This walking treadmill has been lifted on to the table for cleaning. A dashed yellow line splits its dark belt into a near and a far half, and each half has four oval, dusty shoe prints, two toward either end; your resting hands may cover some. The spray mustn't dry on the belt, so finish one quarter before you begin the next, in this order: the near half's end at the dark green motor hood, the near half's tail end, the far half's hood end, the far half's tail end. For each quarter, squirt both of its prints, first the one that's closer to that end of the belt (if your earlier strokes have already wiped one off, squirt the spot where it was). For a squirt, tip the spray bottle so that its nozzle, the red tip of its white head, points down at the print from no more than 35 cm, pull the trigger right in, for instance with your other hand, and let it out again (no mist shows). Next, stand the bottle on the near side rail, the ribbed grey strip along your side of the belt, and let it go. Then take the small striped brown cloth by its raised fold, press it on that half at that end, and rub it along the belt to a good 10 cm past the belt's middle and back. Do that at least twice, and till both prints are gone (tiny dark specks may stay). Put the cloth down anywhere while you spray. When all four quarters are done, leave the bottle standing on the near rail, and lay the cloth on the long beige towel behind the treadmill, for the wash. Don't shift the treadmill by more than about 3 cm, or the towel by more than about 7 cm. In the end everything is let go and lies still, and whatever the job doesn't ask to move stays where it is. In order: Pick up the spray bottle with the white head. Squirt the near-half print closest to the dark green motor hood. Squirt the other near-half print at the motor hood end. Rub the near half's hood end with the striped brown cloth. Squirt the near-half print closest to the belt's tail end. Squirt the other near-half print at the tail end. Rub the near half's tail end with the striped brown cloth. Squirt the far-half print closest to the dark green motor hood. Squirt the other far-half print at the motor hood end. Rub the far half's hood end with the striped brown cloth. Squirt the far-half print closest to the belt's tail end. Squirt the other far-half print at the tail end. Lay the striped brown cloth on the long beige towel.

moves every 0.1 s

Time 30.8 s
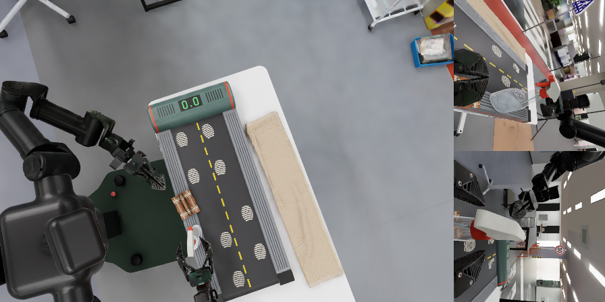C584 R465809205470505595595500530070e447750105 L442813250571526434429526434000e321766322

R500499496500487500500
R503500497500485499500
R502501496499485499500
R502501496499486499500
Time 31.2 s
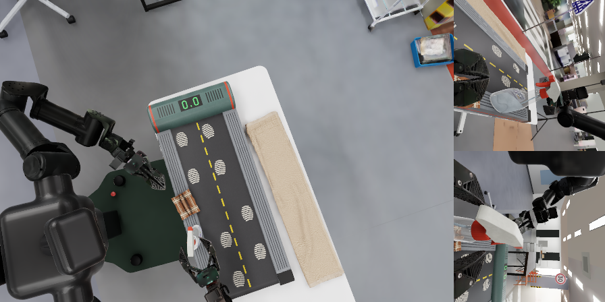C584 R464808203450505586586500550070e453751112 L442813250571526434429526434000e321766322

R503501496500486500500
R502501496500485500500
R501502497499485499500
R502501499499492499500
